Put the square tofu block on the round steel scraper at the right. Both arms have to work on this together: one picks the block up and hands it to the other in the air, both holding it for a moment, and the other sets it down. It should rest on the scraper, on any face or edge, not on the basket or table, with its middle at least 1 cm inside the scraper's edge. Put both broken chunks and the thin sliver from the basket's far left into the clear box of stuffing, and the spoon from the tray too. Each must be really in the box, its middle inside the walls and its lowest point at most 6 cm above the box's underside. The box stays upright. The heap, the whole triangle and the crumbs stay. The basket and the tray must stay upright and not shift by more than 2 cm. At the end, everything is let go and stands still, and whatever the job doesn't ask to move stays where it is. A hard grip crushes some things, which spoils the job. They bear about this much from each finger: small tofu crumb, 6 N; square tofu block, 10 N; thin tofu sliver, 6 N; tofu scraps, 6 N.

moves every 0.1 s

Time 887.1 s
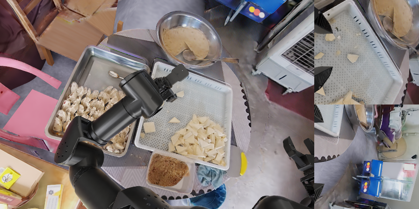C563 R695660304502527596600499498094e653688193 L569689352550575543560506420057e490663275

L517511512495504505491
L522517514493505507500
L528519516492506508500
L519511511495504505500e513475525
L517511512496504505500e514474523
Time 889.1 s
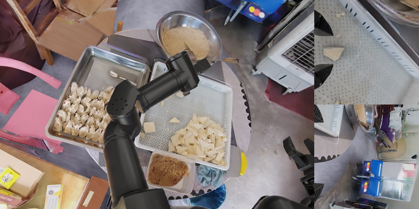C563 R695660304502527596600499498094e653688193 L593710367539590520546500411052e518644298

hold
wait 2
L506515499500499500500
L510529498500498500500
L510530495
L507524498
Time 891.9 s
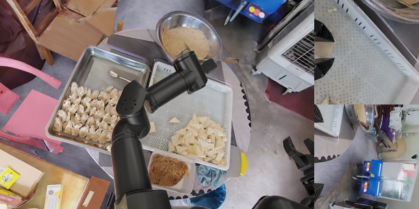C563 R695660304502527596600499498094e653688193 L600709367538590521549500413029e524643298

hold
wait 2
L499498485500503502490
L498496470500505503490
L500495463499507503490
L500497476499505501490
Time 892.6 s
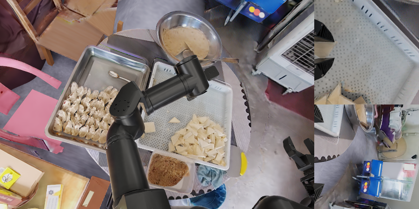C563 R695660304502527596600499498094e653688193 L599708357536592518543501410029e520645297

L500497477500505502490
L497497470500506503490
L500495463500508503490
L500496477500505502490e492494501
L500497476500505502490e493492502
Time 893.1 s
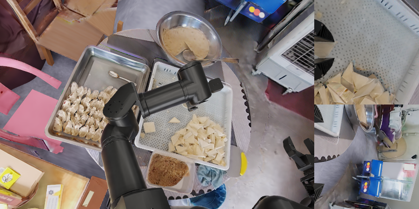C563 R695660304502527596600499498094e653688193 L598706343533593513534502406029e515645297

L496495473501506504490
L498496464500508504490
L500497476500505502490
L497497479500504503490
L497496471500506504490e495483505
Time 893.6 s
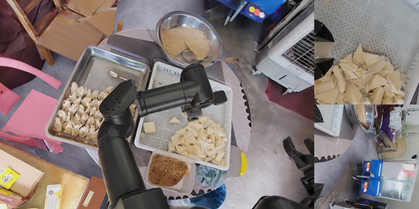C563 R695660304502527596600499498094e653688193 L597705330530595510525502403028e513642297

L498495465500508504490
L498497480500505503490
L498498478500505503490
L498496470500506504490e500487504
L497496464500508504490
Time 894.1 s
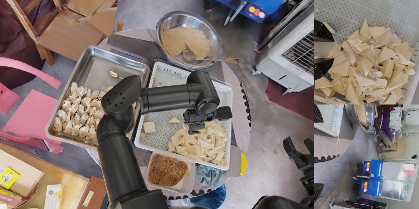C563 R695660304502527596600499498094e653688193 L596703312524597506513503401028e512636299

L498497480501505502490
L498498478500505503490
L497497471500506504490e503480505
L499496463499508504490e504474507
L497497479501505503504
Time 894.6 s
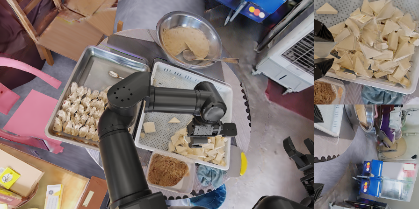C563 R695660304502527596600499498094e653688193 L595701298520598502503502400028e514629301

L497498480501505503490
L499497470500507503493
L499496462499508504493e512474505
L499498476500505503493e508473504
L497497479501506503490
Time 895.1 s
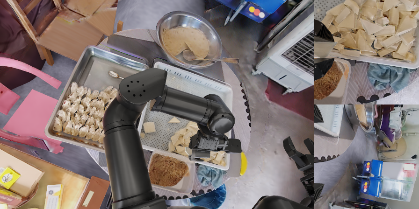C563 R695660304502527596600499498094e653688193 L594699285515599500493501400028e517620303

L497497471500506503490
L499497463500508504490
L499499477500505503490e514482501
L499508479500503501504e511491501
L498517478501502501500
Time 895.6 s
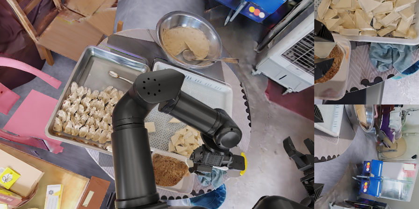C563 R695660304502527596600499498094e653688193 L593700272511599499485501401028e523615303

L496521471500503502490
L498514481
L499515492
L500518498
L499519498500500500504
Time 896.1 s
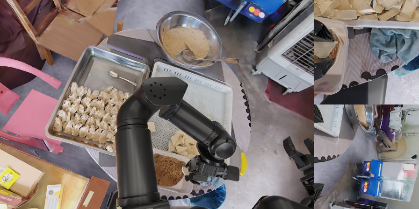C563 R695660304502527596600499498094e653688193 L593709266510599499483501401028e526621303

L500515498
L500512498499500500490
L500510499
L500509500
L500509500500500500504
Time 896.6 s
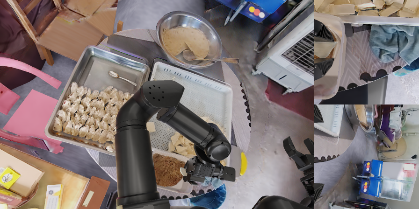C563 R695660304502527596600499498094e653688193 L593713265510599498483500401028e526625303

L500509499
L500509499500499501490
L500507500
L500505500
L500505500
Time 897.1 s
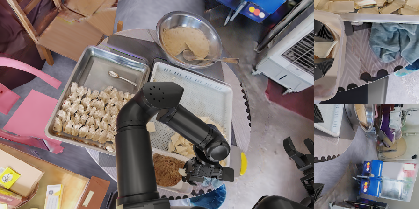C563 R695660304502527596600499498094e653688193 L593715265510599498483500401028e526626303

L500505500
L500505500
L500505500
L500505500
L500505500
L500505500
L500505500
L500505501
L500505500
L500505500
L500504500
L500504500500500500514
L500505500500500500511
L500503500500500500509
hold
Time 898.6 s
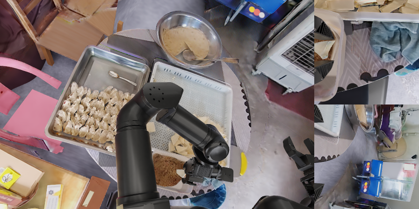C563 R695660304502527596600499498094e653688193 L592716265510599498483500401038e526626303

hold
hold
hold
L501477502
L500453502
L499449521
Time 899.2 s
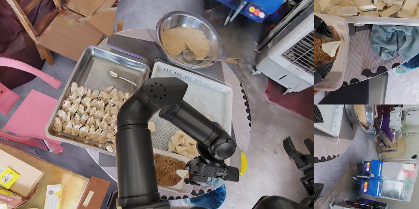C563 R695660304502527596600499498094e653688193 L592706265509600497483499401039e525620303

L493460539502502499500
L492479544501502499500
L494493538
L492501534500501499500e482505498
L494500522e488495499
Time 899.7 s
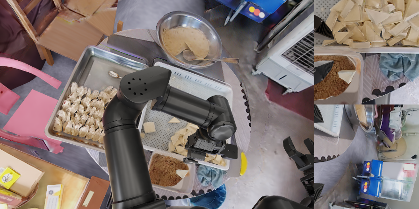C563 R695660304502527596600499498094e653688193 L588699284510599498480500402039e516617303

L493498524500502500500
L491501529
L491501534500501500500
L494500521e488485498
L493500521500502500500e488475498
